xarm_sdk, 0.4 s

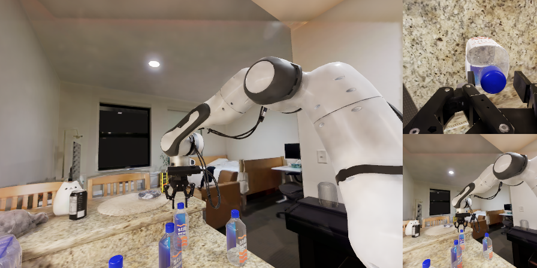R 641 -11 170, -2 1 -100, 45 89 0, 52. Camera 22 407 421, 74 -67 9, -67 -74 -3
arm.set_servo_cartesian([641.4, -10.8, 170.0, -179.9, -1.2, 153.4])
arm.set_gripper_position(502)

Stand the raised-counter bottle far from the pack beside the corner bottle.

arm.set_servo_cartesian([639.2, -11.8, 165.2, -180.1, 0.0, 153.9])
arm.set_gripper_position(10)
